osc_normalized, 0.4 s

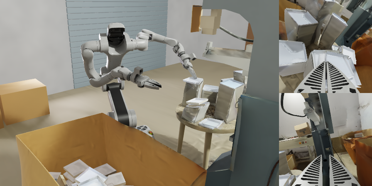R 450 185 307, 86 51 -9, 48 -85 -20, 19. L 126 646 240, 77 14 -62, 47 -79 40, 1. Base. Camera 1901 -395 832, -90 28 -34, 29 96 0

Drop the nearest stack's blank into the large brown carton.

[0.015, 0.006, 0.021, 0.000, 0.000, 0.000, 0.67, 0.122, -0.086, 0.210, 0.005, -0.007, 0.003, 1.00, 0.000, 0.000, 0.000]
